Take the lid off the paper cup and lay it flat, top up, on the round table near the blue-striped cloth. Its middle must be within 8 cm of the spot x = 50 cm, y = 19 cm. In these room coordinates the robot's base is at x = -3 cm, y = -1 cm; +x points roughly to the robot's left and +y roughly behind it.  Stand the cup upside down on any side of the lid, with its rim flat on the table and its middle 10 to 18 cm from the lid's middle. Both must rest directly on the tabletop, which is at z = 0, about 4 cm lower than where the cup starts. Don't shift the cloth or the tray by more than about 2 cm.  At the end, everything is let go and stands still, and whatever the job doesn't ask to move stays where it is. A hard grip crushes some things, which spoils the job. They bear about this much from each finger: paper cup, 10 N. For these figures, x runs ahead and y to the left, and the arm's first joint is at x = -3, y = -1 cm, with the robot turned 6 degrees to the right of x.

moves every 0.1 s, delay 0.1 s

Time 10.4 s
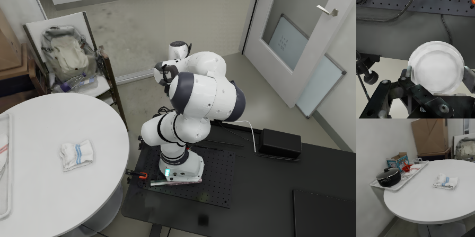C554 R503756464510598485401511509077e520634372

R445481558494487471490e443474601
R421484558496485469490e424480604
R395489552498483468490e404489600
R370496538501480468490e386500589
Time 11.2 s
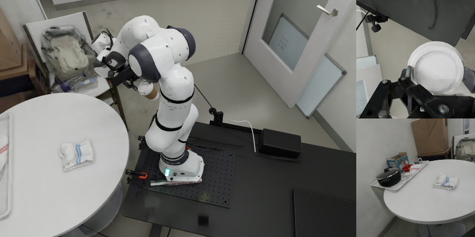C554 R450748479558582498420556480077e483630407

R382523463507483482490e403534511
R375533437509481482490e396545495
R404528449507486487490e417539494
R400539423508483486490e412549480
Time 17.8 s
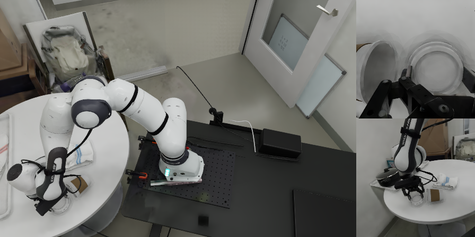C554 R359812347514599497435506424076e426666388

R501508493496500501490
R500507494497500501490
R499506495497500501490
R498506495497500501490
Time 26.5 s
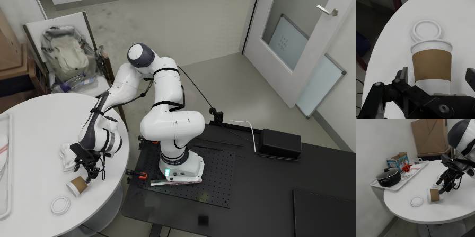C554 R381797372450566444425500566089e466694468

R495518496
R496519498
R496519498
R496516499
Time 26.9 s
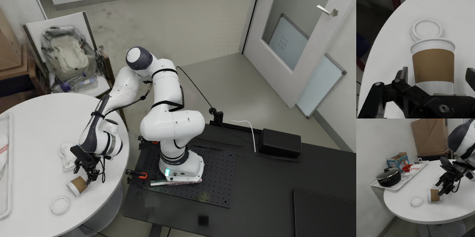C554 R380799371450566444425499566089e465698468

R497513499
R497511500
R498511500
R499510501
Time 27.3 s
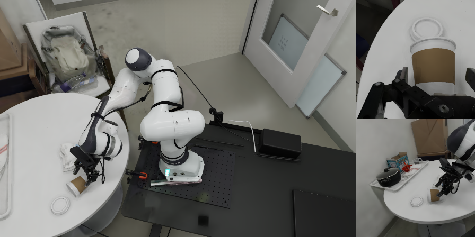C554 R380800370450566444425500567089e464699467

R499510500
R499509500
R499506500
R499503500
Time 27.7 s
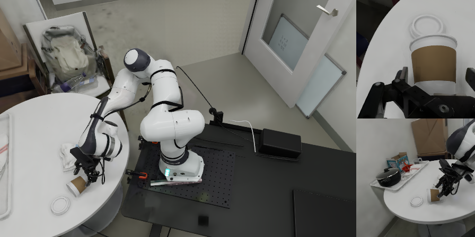C554 R379803370451567444425499566089e463699467

hold
hold
hold
hold
R501499500499500500479
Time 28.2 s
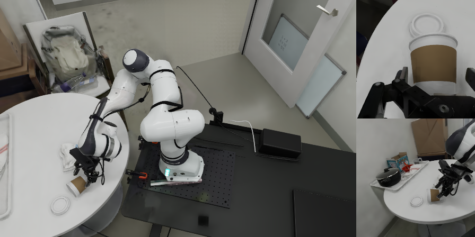C554 R379803370451567445425499566089e462699466

R501499500499500500479
R501499500499500500482
R501499500499500500491
hold
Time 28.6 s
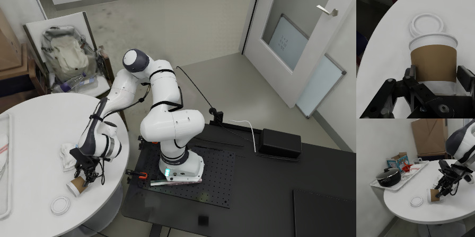C554 R379803370451567445425499566068e462699467

hold
hold
hold
hold
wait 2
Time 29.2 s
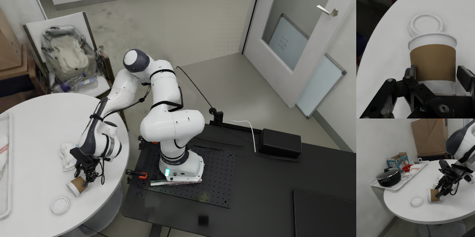C554 R379803371450567444425500566068e462700467

R501501499
R500503498
R500504498
R499506498
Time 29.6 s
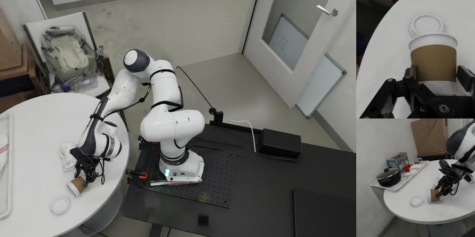C554 R379803370451566444425500566068e462700467

R498507498
R497508499e492502497
R496508499e491502496
R495509499
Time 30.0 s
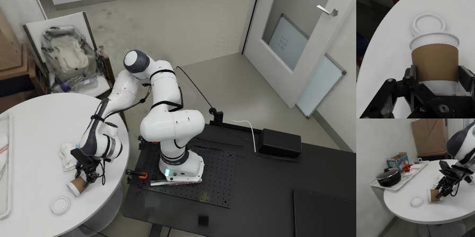C554 R380804370450566443425500566068e462701467

R496508498
R495506497
R495505498
R495505498
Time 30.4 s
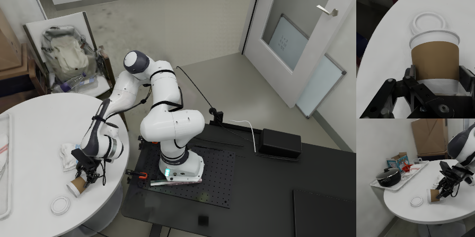C554 R380805370450565443425500566068e462702467

R495505499
R495505499
R495504499
R497503499
R499503501
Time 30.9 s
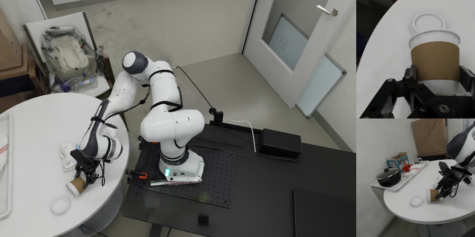C554 R378806369451566443425500566068e461702466

R500502502
R501502503
R501502503
R501502503
R501502503
R501502503
R501502503
R501501503
R501501503
R500503502
R500505502
R500505502
R500504502
R500504502
R500504502
R500504502
R500504502
R500504502
R500504502
R500504502
R500504502
R500504502
R500504502
R500504502
R500490502502500498500
R500476502504500497500
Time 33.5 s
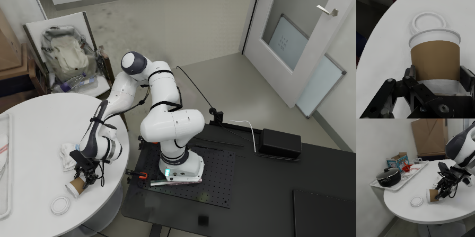C554 R378806369451566444425500566068e459699465

R500469502510500492500
R502463498514499488500
R504465494519498485500
R507468492521496483500e466361385
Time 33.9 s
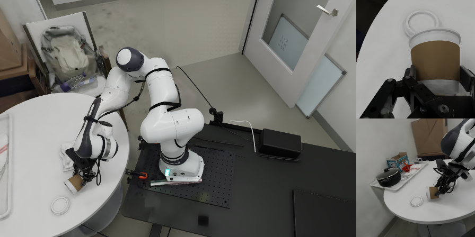C554 R377801371456576452427501568068e452684455

R507473494522496482500e480362357
R504477504523497484500
R494473517522499490500
R489469522520499494500e529423379
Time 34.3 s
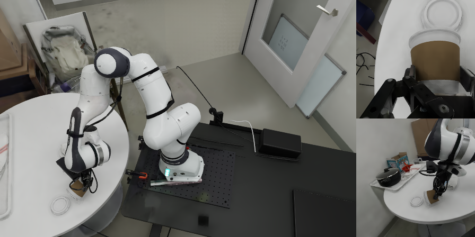C554 R381801367474590465425504566068e444657424

R493467513514500494500
R506481504511500491500
R513490498508500490500
R519500497511499485500
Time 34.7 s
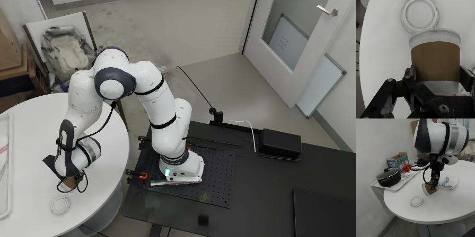C554 R374790370476595480425495566068e450641395

R522507500514499481500
R523512503517500478500
R522512505520500477500
R520513506521500477500
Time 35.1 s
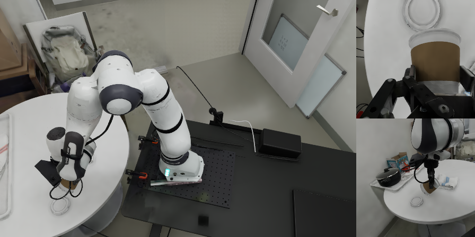C554 R375788368490599493425497566068e455639382

R518515508522500478500
R516519511522500478500
R514524513523500477500
R513526514523499477500
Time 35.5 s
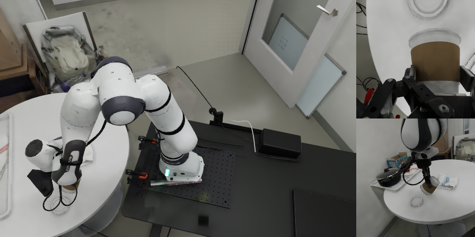C554 R377786367508599512425498566068e455640374

R511527514524499477500
R511527513524499477500e465546453
R510527513524499476500e465552450
R510526512524498476500
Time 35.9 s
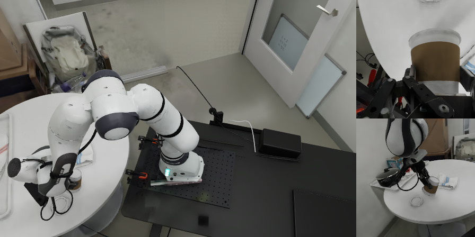C554 R378786369525591532426497567068e450648365

R510527511524498476500
R509527511523499476500
R509526513523499476500
R508525514517499480500e473561469
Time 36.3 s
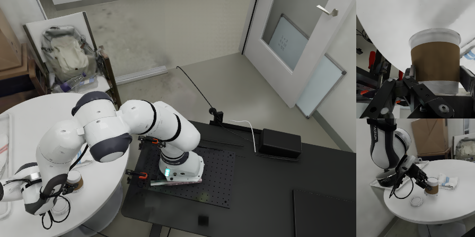C554 R378787368540577550425496566068e444659355

R508524513511499485500e481547478
R510522512506499488500
R514519509502500489500
R517518508500501490500
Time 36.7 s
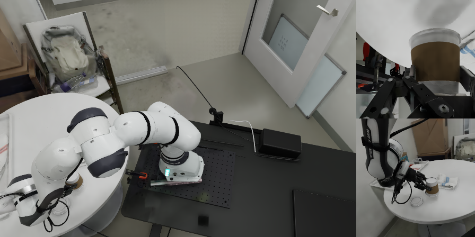C554 R376789369542570558424492565068e440669349

R518517508499501490500
R516517508499500491500
R510514506499500494500
R505509503499500496500
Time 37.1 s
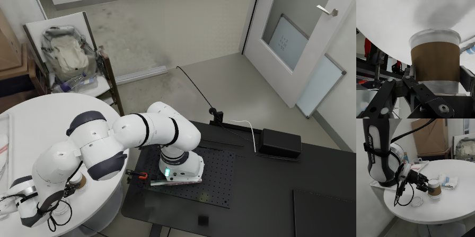C554 R380793371548566558424498565068e439671348

R501503500
R500499497
R500497496
R501497497
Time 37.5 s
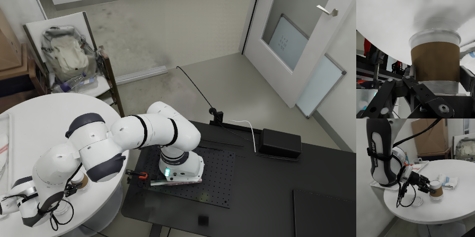C554 R380794372549566558424500565068e438673348

R502498498
R502498499
R502498500
R502498500
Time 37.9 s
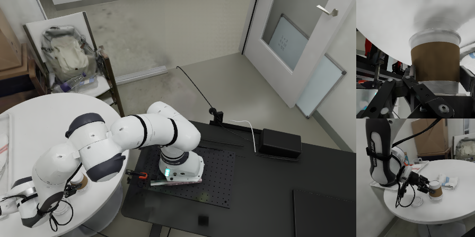C554 R380794371549566557424500565068e438673348

R502498501
R502498501
R502499501
R503500501
R502500501
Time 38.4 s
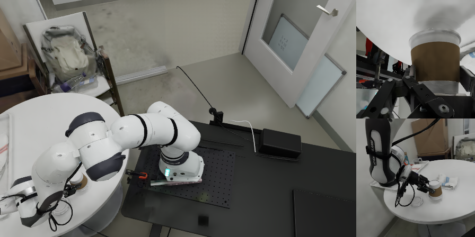C554 R380793371549566557424500565068e438672349

hold
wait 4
R499507501
R499513501
R499514501
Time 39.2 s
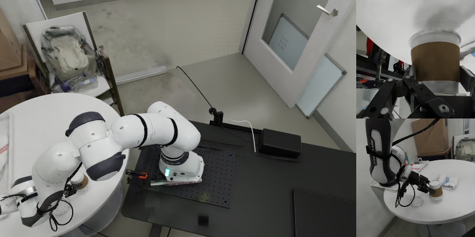C554 R381794371549566557424500566068e438672349

R498517501
R496519502e500517488
R495520502e500519486
R495519502
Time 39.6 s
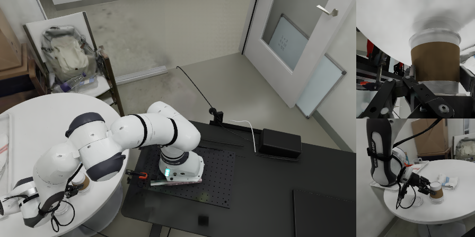C554 R382796371550566556425500566068e438673348

R494517501
R493516500
R492515500
R491515500e503521483
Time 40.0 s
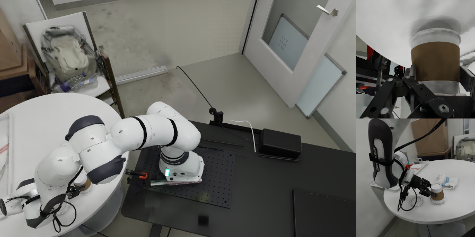C554 R383799371550566556425500566068e438675347

R491513500e503520483
R490511500
R490509499
R489508499
